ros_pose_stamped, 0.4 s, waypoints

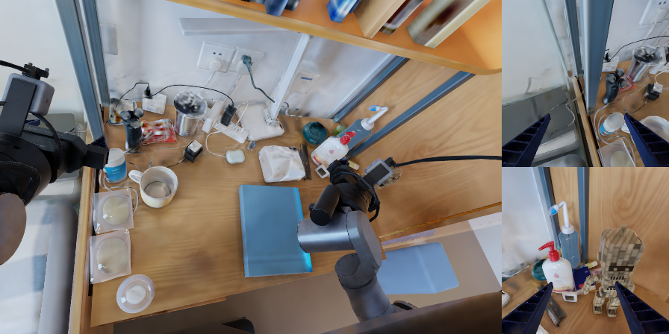R 355 -340 203, 59 -76 -27, -79 -61 1, 85. L 441 319 215, 78 -22 -58, -26 -96 0, 103. Camera 142 205 696, 39 -39 -83, -17 -92 36
right_pose: {position: {x: 0.3548, y: -0.3395, z: 0.2034}, orientation: {x: 0.717, y: -0.350, z: 0.541, w: 0.268}}
right_gripper: {position: 0.0851}
left_pose: {position: {x: 0.4406, y: 0.3191, z: 0.2148}, orientation: {x: 0.882, y: -0.118, z: 0.452, w: 0.062}}
left_gripper: {position: 0.1034}

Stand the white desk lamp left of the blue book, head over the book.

right_pose: {position: {x: 0.4364, y: -0.2746, z: 0.1775}, orientation: {x: 0.695, y: -0.439, z: 0.567, w: 0.056}}
right_gripper: {position: 0.0860}
